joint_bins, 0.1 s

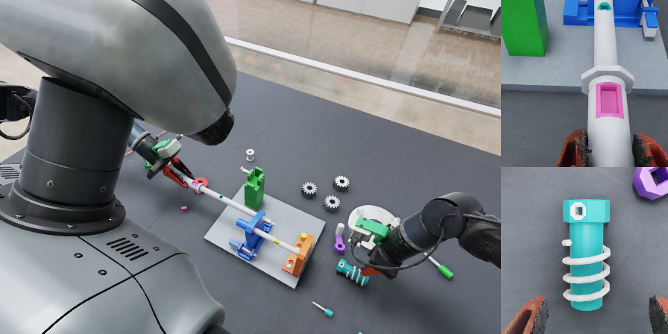R joints 23 119 -63 -4 -69 -28, 362 -292 76, -7 26 -96, 99 -10 -10, 45. L joints -9 117 -66 -40 33 81, 333 182 97, -1 -87 -49, -100 0 2, 20. Camera 4 -197 696, 57 33 -76, 50 -87 0

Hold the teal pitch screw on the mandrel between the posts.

128 128 128 128 128 128 141 128 128 128 128 128 128 0
